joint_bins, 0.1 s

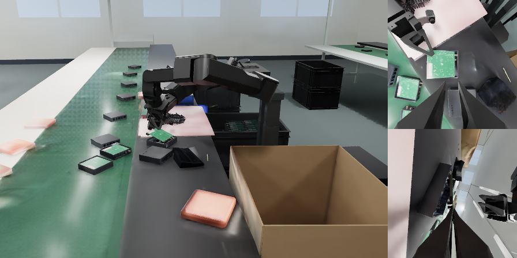R joints -71 18 96 -66 31 -20 -45, 485 88 59, -18 96 -20, -27 15 95, 2. L joints 112 -31 -119 70 16 -81 33, 468 199 148, -23 -35 -91, -84 55 0, 24. Camera 475 1723 650, -10 -93 -34, -99 10 0

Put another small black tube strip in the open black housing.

128 128 128 126 129 129 130 0 128 128 128 128 128 128 128 61
